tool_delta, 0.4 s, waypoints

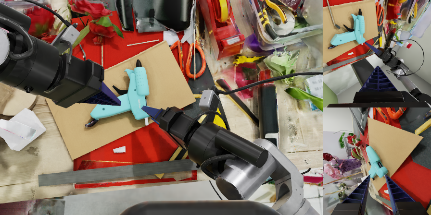R -25 957 144, -63 58 52, 45 82 -36, 46. L -86 800 144, 69 71 -15, 72 -65 24, 0. Camera 1009, 0 99 16, 100 0 0

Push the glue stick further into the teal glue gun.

R500467445500500500501 L500500500500500500500
